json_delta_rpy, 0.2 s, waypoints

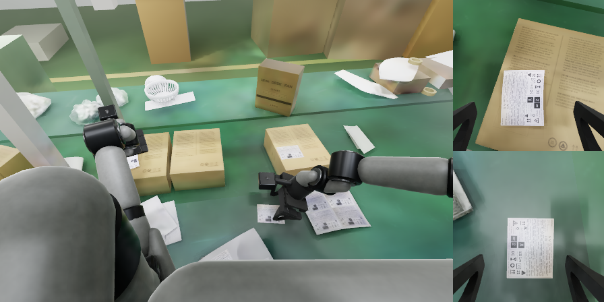R 407 -78 62, 4 44 -90, 100 -5 2, 77. L 541 373 167, 61 28 -74, 40 -92 -2, 90. Base. Camera 63 59 640, 70 1 -71, 0 -100 -1

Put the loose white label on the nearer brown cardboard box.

{"right": {"position": {"x": -0.9, "y": -0.2, "z": -5.7}, "rotation": {"roll": 0.2, "pitch": 0.4, "yaw": -0.3}, "grip": 0.87}, "left": {"position": {"x": -0.5, "y": -5.1, "z": 1.4}, "rotation": {"roll": -0.1, "pitch": -0.4, "yaw": 0.0}}, "base": {"forward": 0.0, "left": 0.3, "turn_left": 0.0}}
